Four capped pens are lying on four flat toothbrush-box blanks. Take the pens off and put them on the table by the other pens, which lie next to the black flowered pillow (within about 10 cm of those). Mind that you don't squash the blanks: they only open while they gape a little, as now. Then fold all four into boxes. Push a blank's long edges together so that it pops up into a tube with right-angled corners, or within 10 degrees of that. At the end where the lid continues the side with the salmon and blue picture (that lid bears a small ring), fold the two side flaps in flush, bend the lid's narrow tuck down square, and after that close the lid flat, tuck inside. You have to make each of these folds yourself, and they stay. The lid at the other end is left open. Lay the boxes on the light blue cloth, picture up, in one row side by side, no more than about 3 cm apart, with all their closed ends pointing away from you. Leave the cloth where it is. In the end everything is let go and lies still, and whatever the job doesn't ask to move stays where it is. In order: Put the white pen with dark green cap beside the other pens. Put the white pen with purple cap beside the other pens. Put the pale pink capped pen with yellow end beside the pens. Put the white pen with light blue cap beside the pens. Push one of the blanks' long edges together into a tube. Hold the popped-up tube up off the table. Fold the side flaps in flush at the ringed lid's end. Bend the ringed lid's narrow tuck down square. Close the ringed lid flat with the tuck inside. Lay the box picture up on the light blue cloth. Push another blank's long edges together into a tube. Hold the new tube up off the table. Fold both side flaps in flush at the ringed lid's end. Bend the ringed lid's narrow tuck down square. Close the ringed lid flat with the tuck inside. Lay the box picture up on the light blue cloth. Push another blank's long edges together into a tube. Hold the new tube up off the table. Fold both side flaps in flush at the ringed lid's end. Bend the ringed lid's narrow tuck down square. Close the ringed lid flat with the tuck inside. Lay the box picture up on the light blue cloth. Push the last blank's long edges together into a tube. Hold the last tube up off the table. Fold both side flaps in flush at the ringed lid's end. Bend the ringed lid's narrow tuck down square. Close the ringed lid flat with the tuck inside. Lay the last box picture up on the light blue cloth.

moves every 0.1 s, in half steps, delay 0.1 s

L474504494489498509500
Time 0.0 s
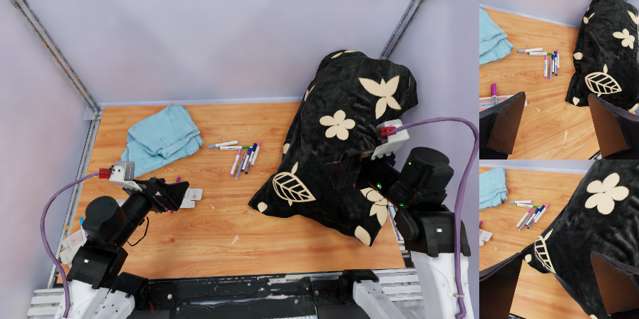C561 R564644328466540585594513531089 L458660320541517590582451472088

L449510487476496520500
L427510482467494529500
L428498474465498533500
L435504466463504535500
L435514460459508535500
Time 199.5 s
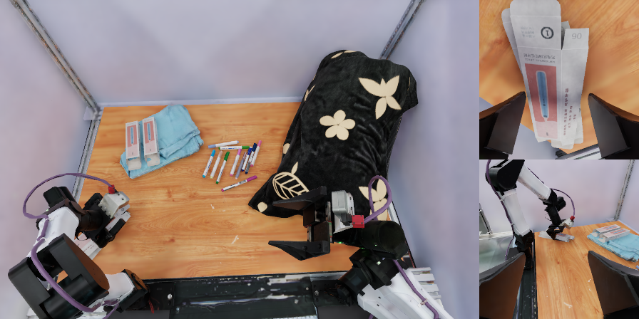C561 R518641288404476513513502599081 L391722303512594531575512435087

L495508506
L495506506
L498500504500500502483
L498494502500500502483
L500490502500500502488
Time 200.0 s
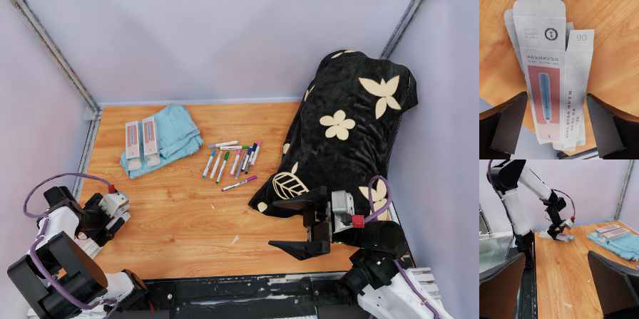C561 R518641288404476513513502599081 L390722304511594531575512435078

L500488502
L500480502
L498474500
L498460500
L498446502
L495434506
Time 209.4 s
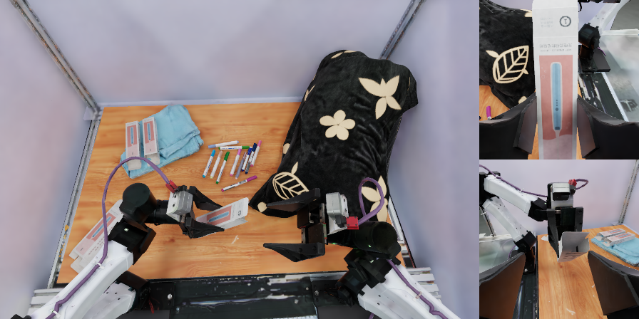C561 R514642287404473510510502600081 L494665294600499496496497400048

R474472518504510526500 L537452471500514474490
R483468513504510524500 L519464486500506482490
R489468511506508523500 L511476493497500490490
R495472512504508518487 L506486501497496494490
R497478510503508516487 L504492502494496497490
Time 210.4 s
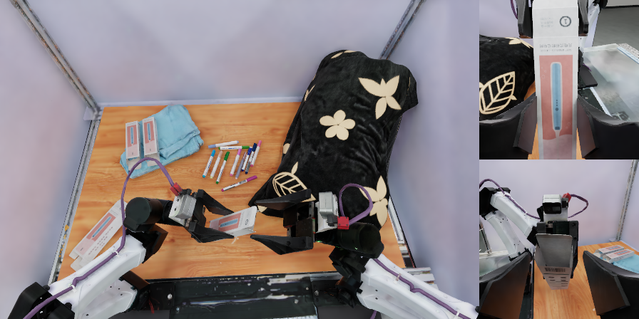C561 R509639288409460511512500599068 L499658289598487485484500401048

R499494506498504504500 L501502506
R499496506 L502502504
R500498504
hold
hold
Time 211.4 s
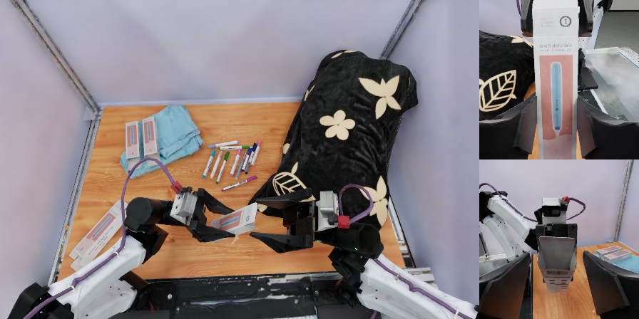C561 R509638289410459513514502599068 L500658290598486488487496401048

hold
R506500501500498502500
R510500503497496506500
R510500503497496506500
R506500501
R504498498
R502498496
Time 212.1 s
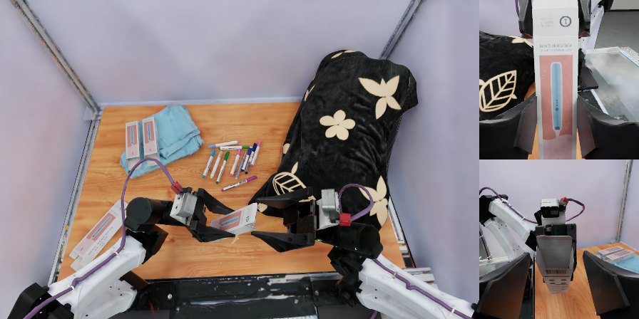C561 R509638290411457514513505599068 L500658290598486488487497401048

R502500496
R502502498
R502504498
hold
hold
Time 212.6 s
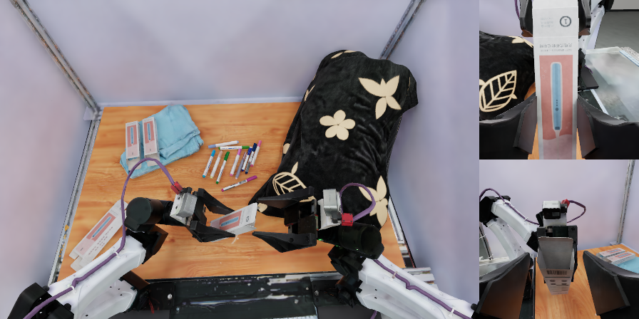C561 R510638290411456512512504599068 L500658290598486488487497401048

hold
hold
hold
hold
R500500500500502500484
R498500498502502500484
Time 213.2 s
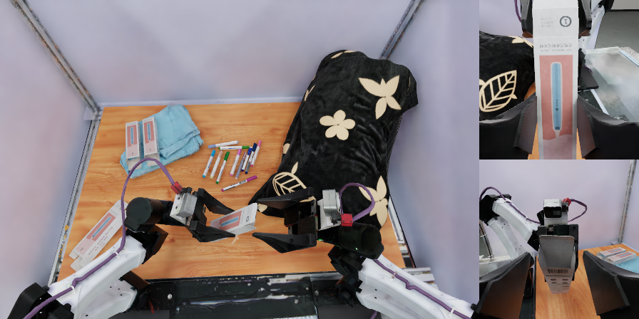C561 R510638289411456511511503599066 L500658290598486488487497401048

R498500498502502500481
R498502502500502498491
R498502504500504498494
R498502504
R498502504
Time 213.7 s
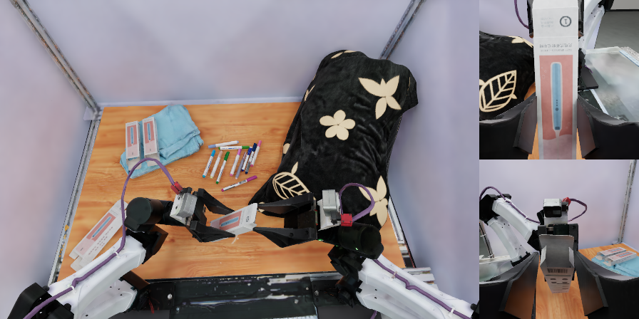C561 R510638289411457512511503599045 L500658290598486488487497401048

hold
R500498502500502500491
R500496502500502502491
R500496502500502502494
hold
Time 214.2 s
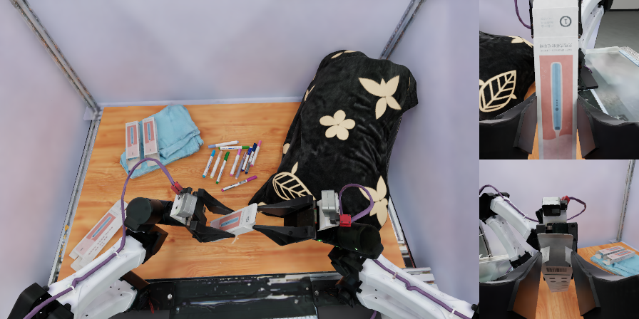C561 R510639290410457513512504599036 L500658290598486487487497401048

hold
hold
R500500500500498500492
R498502500502498500492
R498502500502498500486
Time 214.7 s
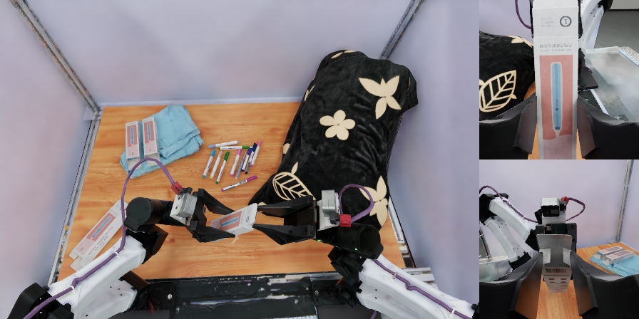C561 R510639290411457513513504599032 L500658290598486487487497401048

R500500498502498502491
R498500498502498502486
R498502496502498502491
R498502496502498502494
R498504496
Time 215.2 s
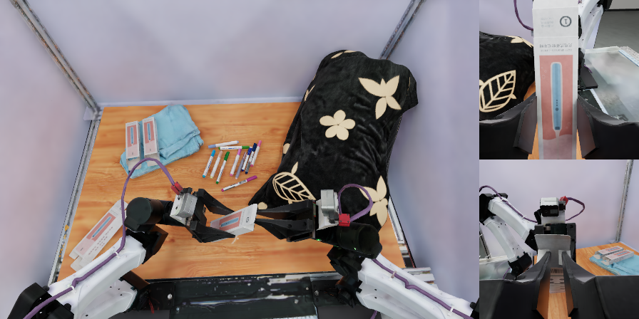C561 R509639290411457513513504599013 L500659290598486487487497401048

R500504496
R500504496
R500502496
R500502496
R500502496
hold
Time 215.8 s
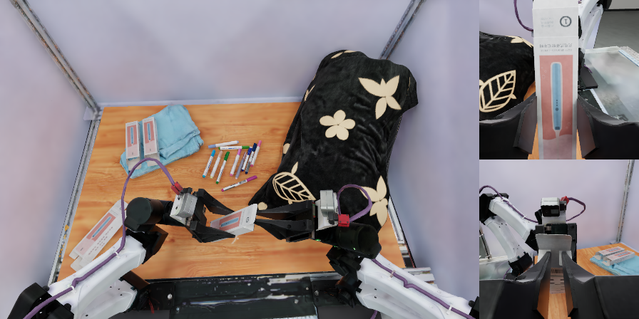C561 R509639290411457513512503599012 L500659290598486487487497401048

hold
hold
hold
hold
R500502500
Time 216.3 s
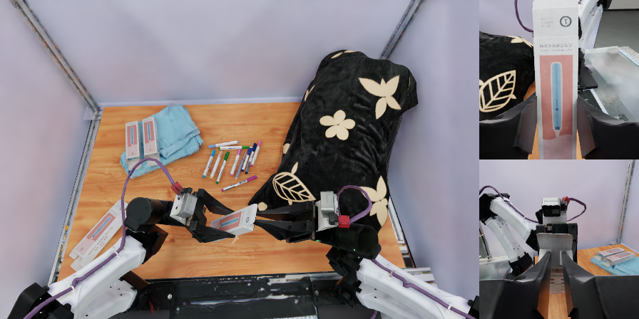C561 R509639289411456512512503599012 L500659290598486487487497401048

R498504500
R498504500
R498504500
R498504502
hold
hold
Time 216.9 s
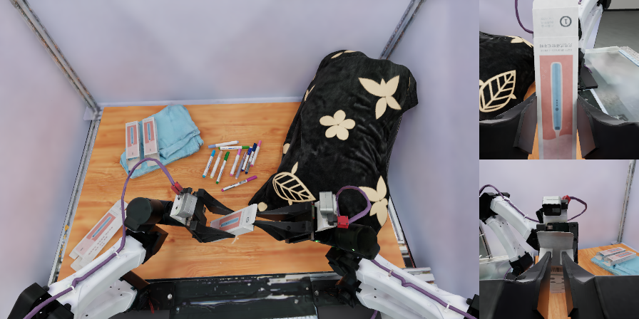C561 R509640289411456512512503599012 L500659290598486487487497401048

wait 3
R506494499500502498500
R510488497
R514484497494504495500
R518480500487504493500
R518476506458508480505
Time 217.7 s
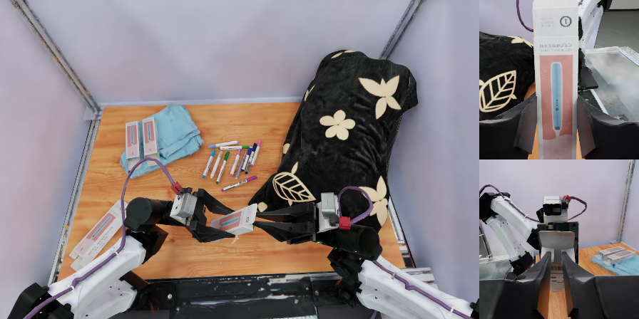C561 R510639288411457513512504599012 L500658290598486487487497401048

R515472509431510468505
R513478511403512457510
R511502513386514448506
R502540518373514441509
R498562518367516434505
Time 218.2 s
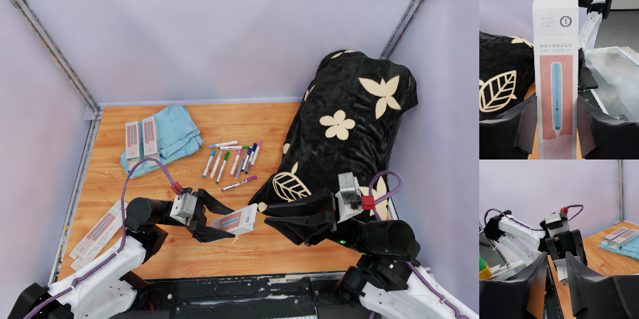C561 R514624288408473529519533592023 L500658290598486487487497401048

R499566512367516436507
R504560502371516438500
R509552493375516443507
R511538487376516445505
R516530481386516452506
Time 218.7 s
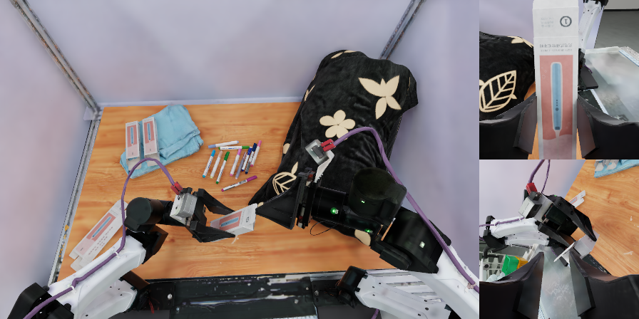C561 R511627292410525536542572555031 L500658290598486487487497401048

R518524474393514458500
R519524464407510466500
R524506456420508473500
R522494458437504482500
R517494461449504487500
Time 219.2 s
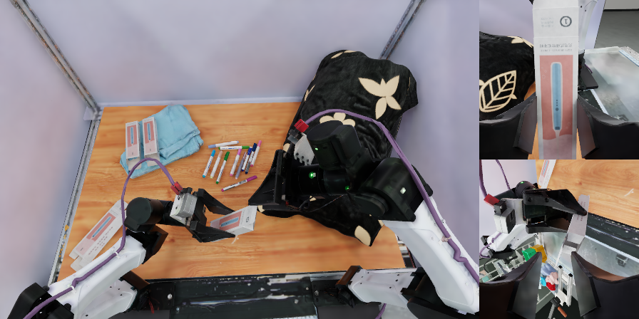C561 R509632296427566519568574503037 L500658290598486487487497401048

R511500465463502493500
R503500468474500500500
R496500474484500503500
R490502481488498505500
R485504483490498505500
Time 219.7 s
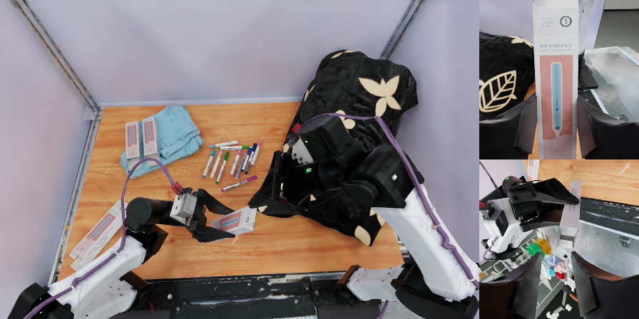C561 R510634294432573510572568490037 L500658290598486487487497401048

R483500486491498507500
R487494489495500510500
R489492489495500510500
R493486489495500510491
R497480488497500510491
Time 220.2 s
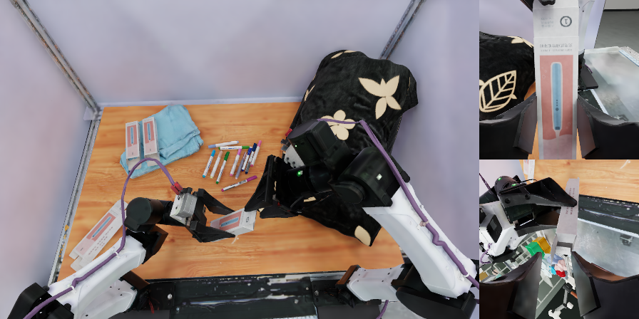C561 R508638294433574508573567489036 L500658290598486487487497401048

R499478488497500510493
R501478486497500508500
R501478486497498508500
R501480486497498508500
R501480486497498508500
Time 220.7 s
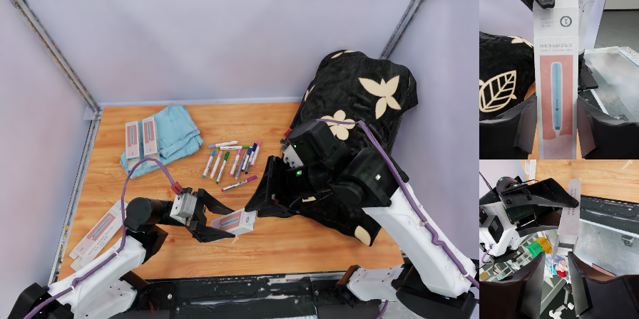C561 R507638294433573508573568488028 L500658290598486487487497401048

R501482488497498508500
R501486490
R498492496
hold
hold
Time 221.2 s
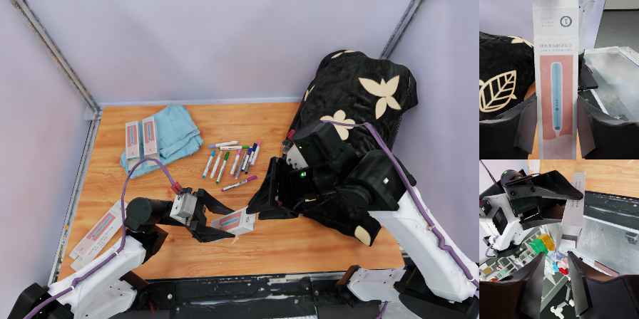C561 R508636292430571506570570488028 L500658290598486487487497401048

R500500504
R500500504
R500500504
R500500504
R500502504
R500504502
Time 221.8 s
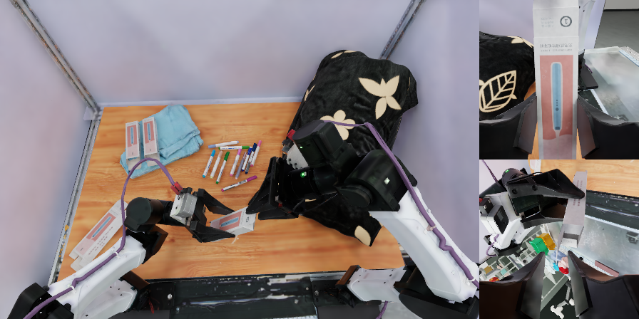C561 R507635291430571506570571488028 L500658290598486487487497401048

R498504502
R498504502
R498504502
R500504502
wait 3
R500502500500500498472
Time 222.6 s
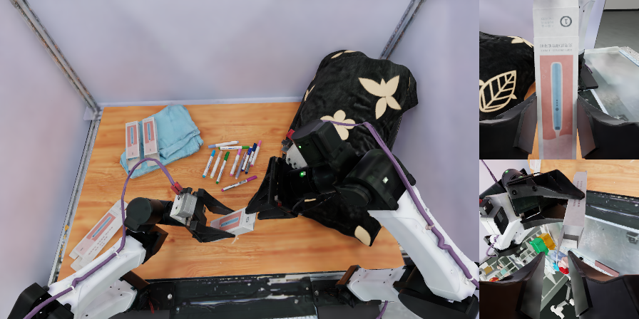C561 R507635292430571506570570488028 L500658290598486487487497401048

R500502500500500498472
R500500500500500498483
R502502502
hold
hold
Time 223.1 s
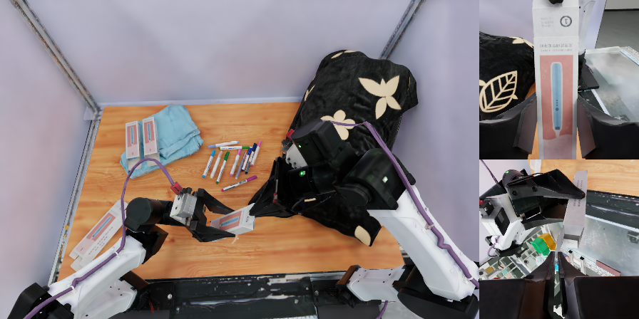C561 R507635292430571506570570487002 L500658290598486488487498401048

R498498502504500504499
R494492503503500510499
R494492503506500521499
R492490501507500531499
R494490499509500539499
R494490499508498545499
R490486501510498549499
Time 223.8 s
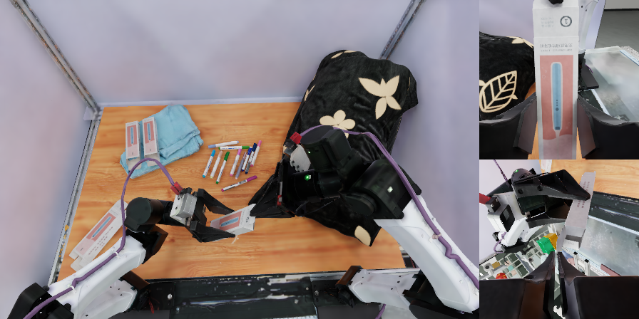C561 R507635292422562508561578488002 L500658290598486487487498401048

R488484503509498553499
R486482503509496555499
R484480505509496555499
R484480505509496555499
R484478503511496555499
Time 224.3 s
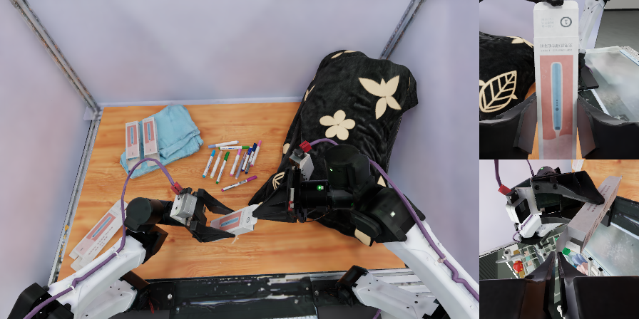C561 R508636292408538512537592490002 L500658290598486487487498401048

R486482503511496553499
R488484501511496553499
R490488501510496551499
R492492501510496547499
R494494499508498541499
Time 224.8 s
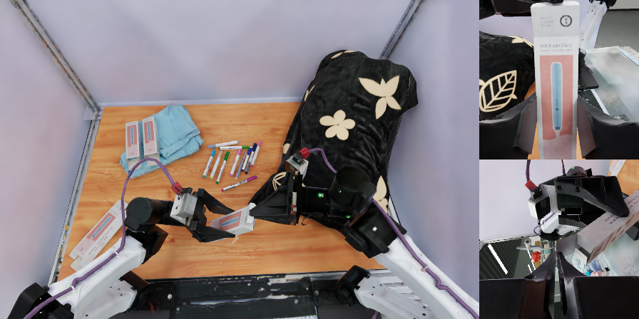C561 R506635292401509513508599494001 L500659290598486488487497401048

R494496499509498535499
R496500498508498527500
R498502500506500521499
R498502498505500512499
R500502496505500508500
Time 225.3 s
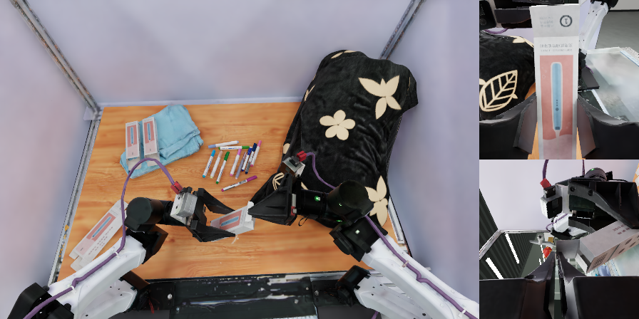C561 R505635293401492513491600496001 L500658290598486488488497401048

R500502496504500504500
R500504498
R500506498
R500506498
R500506498502500502516
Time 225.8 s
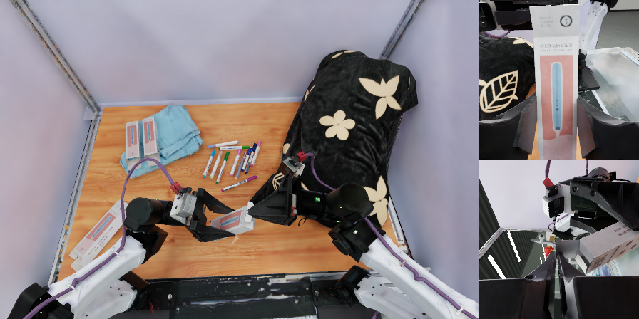C561 R505635293401489512489599498001 L500658290598486488488498401048

R500506498502500500516
R500504500500500500513
L500500504
L499500506
L499500506
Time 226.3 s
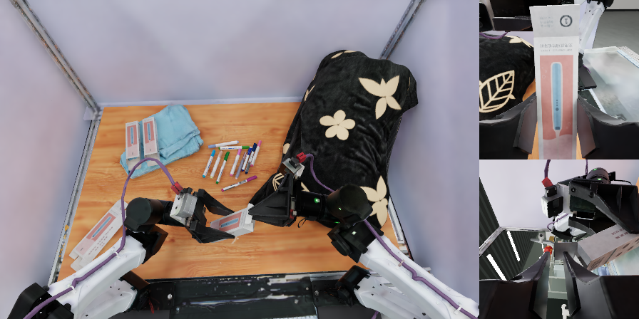C561 R505636292401488512488599499016 L500658289598486486486497401048

L500500504
R508502499
R518504498
R526504496
R533502493
R527498492
R515500491
R507504493494496497500
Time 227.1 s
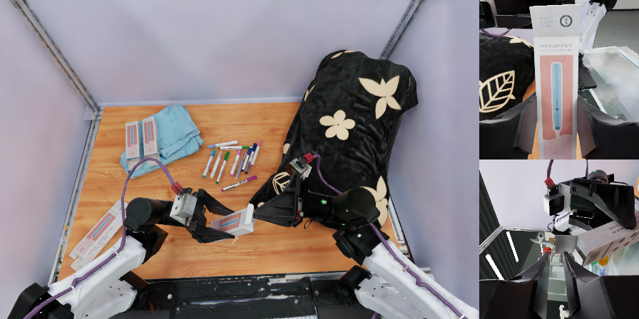C561 R509636292402487514487599501016 L500658289598486486486497401048

R505506494494496497500
R504506496494496497500
R504506496494496497500
R504506498494498497500
R502506498
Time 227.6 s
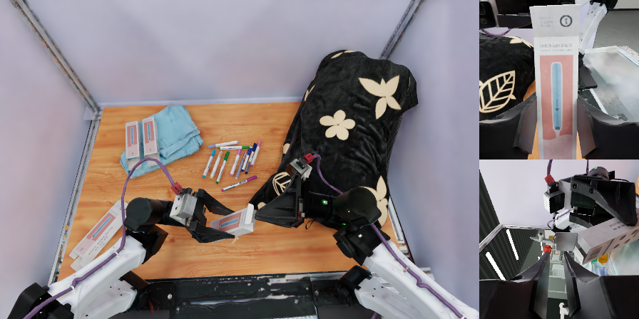C561 R509636292402487512487599501016 L500658289598486486486497401048

R500504498
hold
hold
hold
hold
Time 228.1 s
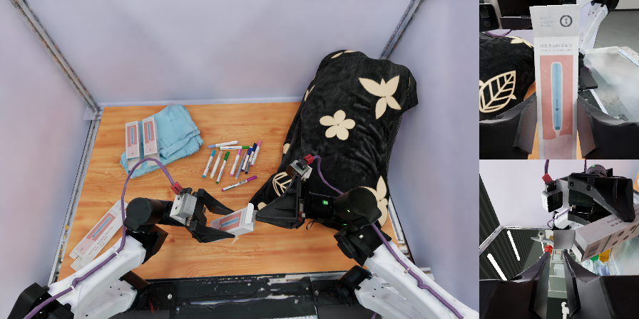C561 R510636291401489512488599498016 L500658289598486487486497401048

hold
R498490502500500496493
R494482503499500492493
R488470503499500484486
R484458505502500478491
R474466504503500462500
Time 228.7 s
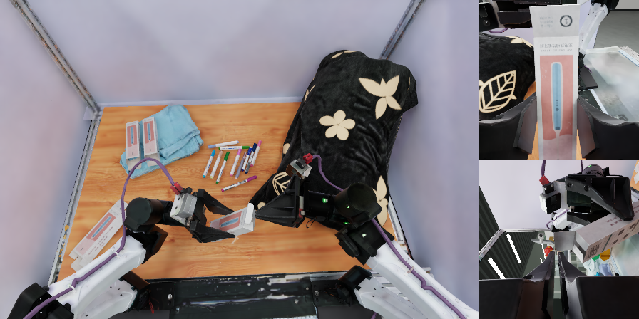C561 R509634292401493512493600495001 L500658290598486487486497401048

R465486505499500448500
R463510509494500435500
R467532509492502427500
R477554510491504425500
R488566505492504427500
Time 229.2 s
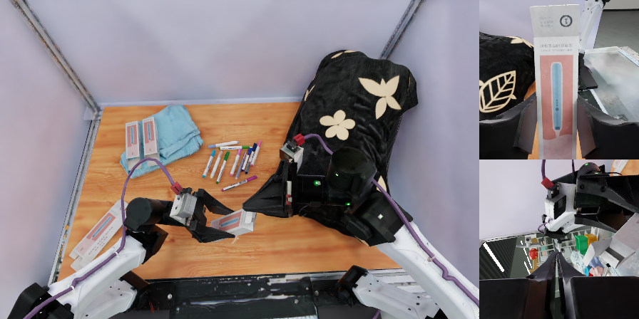C561 R501626293403520509520598494000 L500658290598486487486497401048

R510556497497502444500
R525544494500502460500
R533536493502502474500
R531522495505500486500
R528514496508500495500
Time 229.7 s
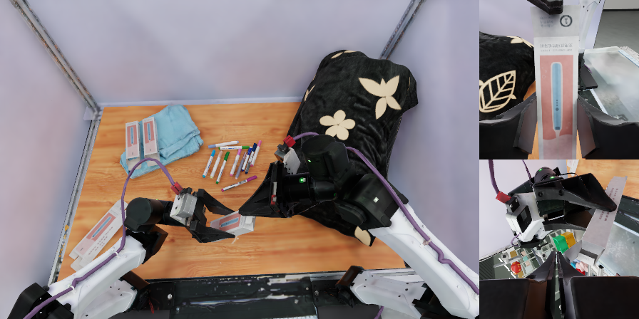C561 R501635293413548508547587488000 L500659289598486487486497401048

R528512496508500497500
R526518496508498499500
R520520496506498499500
R512524497506496501500
R504522496506496501500
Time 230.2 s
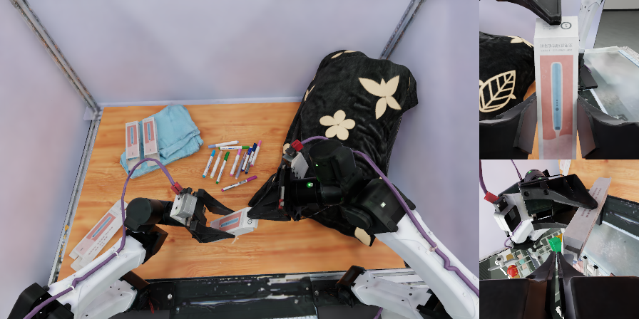C561 R506639292414550510549586488000 L500659289598486487486497401048

R498516498508494503500
R494510501508494505500
R492504501510496505500
R492502501510496505500
R494502503508496505500
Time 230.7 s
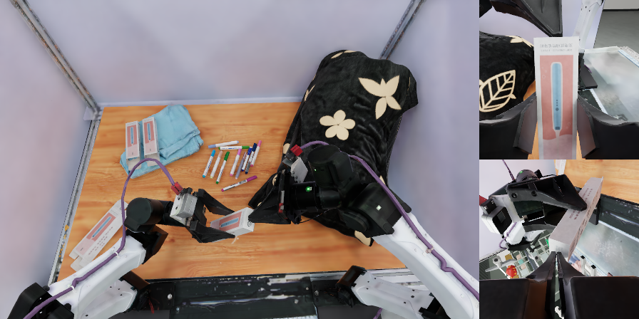C561 R506643292414551509550586488000 L500659289598486487486497401048

R495502506506498503500
R495502506506498503500
R494502503506496501500
R504490502
R514476501
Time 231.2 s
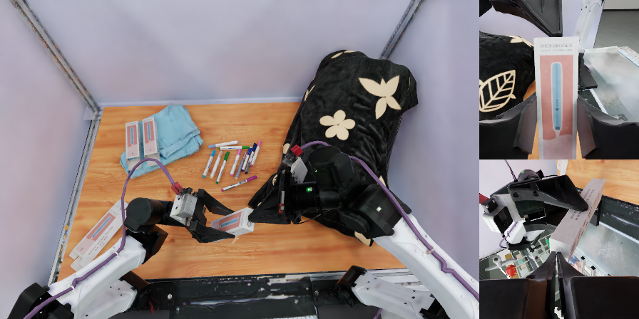C561 R506643292414550510549587489000 L500659289598486487486497401048

R514478501
R510478499
R505480494
R503482492
R503480494
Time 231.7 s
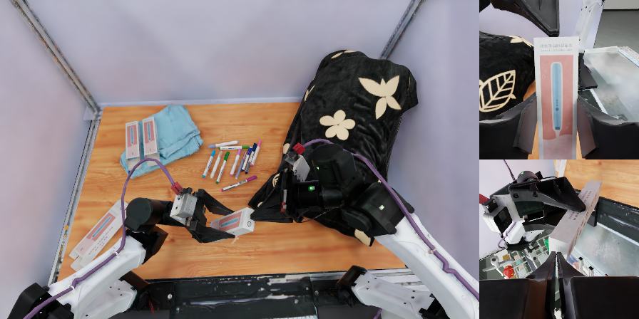C561 R508643292414551510550586490000 L500659289598486487486497401048

R503478494
R500482496
R500490496
hold
hold
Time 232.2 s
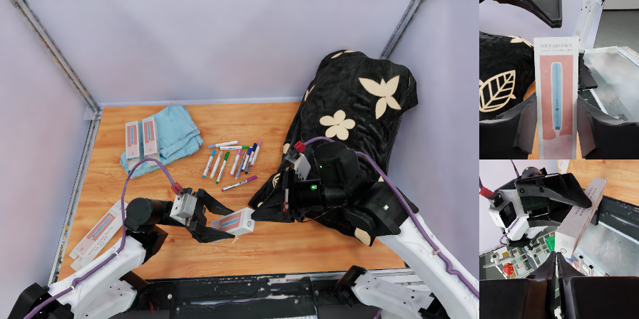C561 R508640291414549509549587492000 L500659289598486487486497401048

hold
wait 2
R500500502502500502514 L489500513502494504490
R502500502504500502505 L475502528501486508490
R502500502510500503506 L453506554501470516490
R504500500518500506500 L439512575500460524490
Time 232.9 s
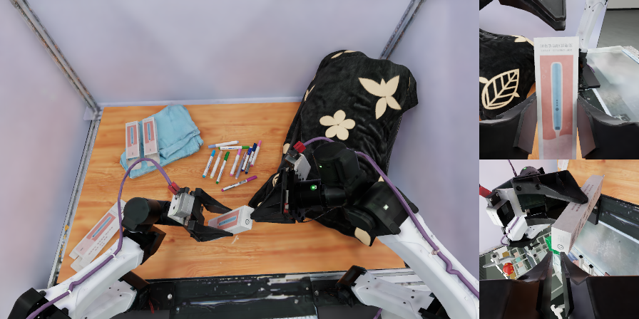C561 R508640291414550509549587492005 L497658292599487491491498400048

R506502501531498509508 L423522600495448532490
R510504499543496512507 L413538617489440539490
R512504503559496515514 L406558630478434542490
R511502509573498516510 L404572632472430544490
R511500513581498519517 L404580632468430543490
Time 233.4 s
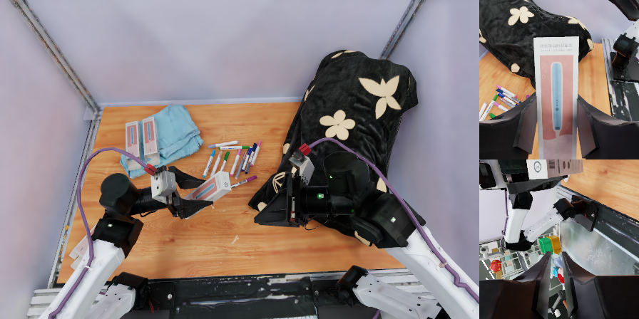C561 R510641290411542514544589509016 L482657312596502528528502404048

R509496513585496520511 L402582632468430541490
R509494515586496522517 L402578632466428539490
R507494517586496522510 L400572634469426537490
R507494515588496522517 L400566634467426535490
R509488515590496524511 L398564636467424531490
